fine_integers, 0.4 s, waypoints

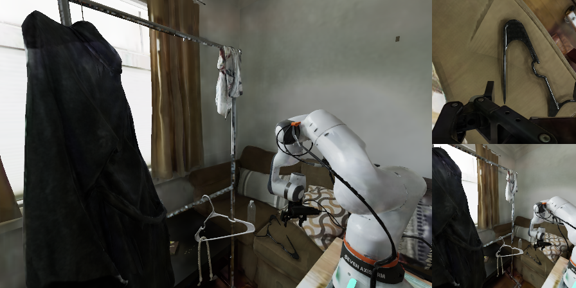R 398 -332 171, 3 -1 -100, 57 82 1, 89. Camera -88 610 867, 79 -59 -18, -60 -80 -1
39806,-33158,17105,9197,29664,-54,8880

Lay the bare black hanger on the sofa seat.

39892,-33369,16794,9154,29704,-104,8875
